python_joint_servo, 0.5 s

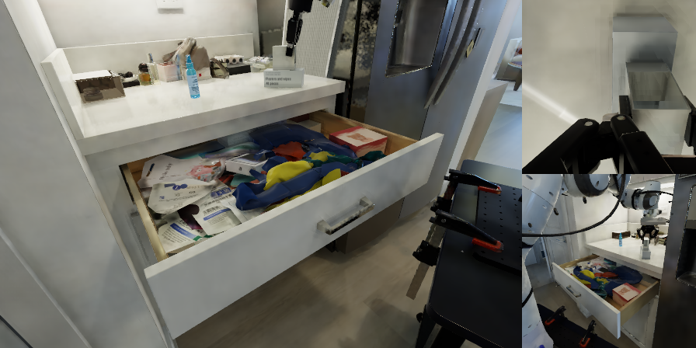R joints -25 34 11 -76 1 119 -40, 737 -194 110, 18 7 -98, -37 93 0, 38. Camera 249 602 194, 54 -67 -51, -79 -61 -5
arm.servo_j([-0.429, 0.589, 0.187, -1.332, 0.017, 2.080, -0.694])
arm.gripper.move(0.038)

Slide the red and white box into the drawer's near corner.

arm.servo_j([-0.436, 0.554, 0.194, -1.304, 0.022, 2.022, -0.692])
arm.gripper.move(0.074)
